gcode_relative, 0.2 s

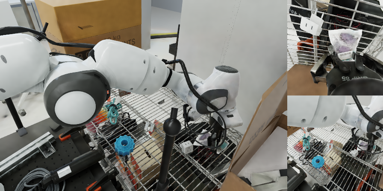R 768 -235 11, 3 -13 -99, 97 26 -1, 62. Camera 253 -435 626, 47 64 -61, 81 -59 0

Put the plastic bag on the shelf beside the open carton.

G91 G1 X0.0 Y0.0 Z0.0 A0.0 B0.0 C0.0 S21.6
